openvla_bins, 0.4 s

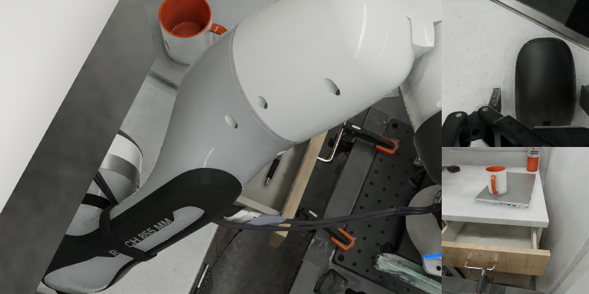R -222 168 843, 1 53 85, -100 7 -3, 83. Camera 1058, 0 -30 -95

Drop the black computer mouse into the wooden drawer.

128 128 128 128 128 128 255
